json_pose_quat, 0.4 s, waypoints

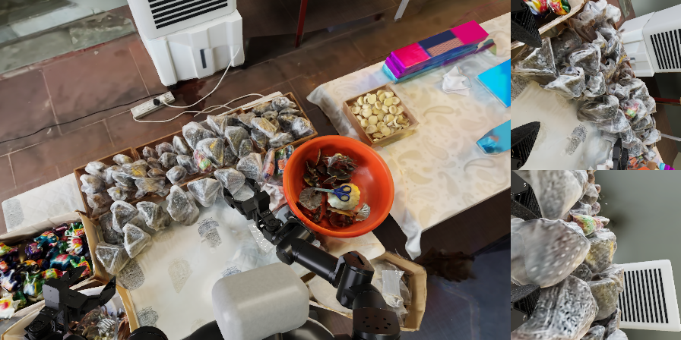R 597 52 94, 83 49 -26, 47 -87 -13, 76. L 267 448 247, 75 -29 -60, -36 -93 0, 92. Camera 40 10 1389, 42 -3 -91, -5 -100 1
{"right": {"position": [0.597, 0.052, 0.094], "rotation": [0.198, -0.779, -0.154, -0.574], "gripper": 0.076}, "left": {"position": [0.267, 0.448, 0.247], "rotation": [0.085, 0.879, -0.165, 0.440], "gripper": 0.092}}

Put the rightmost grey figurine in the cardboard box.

{"right": {"position": [0.595, 0.021, 0.134], "rotation": [0.199, -0.777, -0.153, -0.578], "gripper": 0.035}}
